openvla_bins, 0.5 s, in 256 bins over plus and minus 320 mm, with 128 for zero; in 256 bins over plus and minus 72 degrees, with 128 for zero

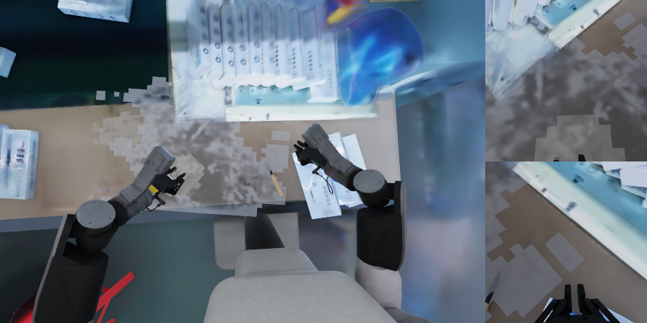R 178 -51 669, -41 -42 81, 74 -67 2, 8. L -192 34 623, 31 -32 89, 75 66 -3, 24. Camera 701, 0 -2 -100

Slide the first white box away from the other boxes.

129 132 116 135 115 136 25 161 118 136 128 129 149 0
